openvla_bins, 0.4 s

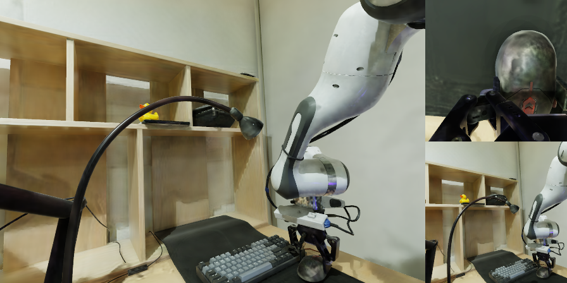R 300 364 556, 4 100 -6, -61 8 79, 61. Camera 370, -5 -100 7

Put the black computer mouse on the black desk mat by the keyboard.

128 128 128 128 128 128 63
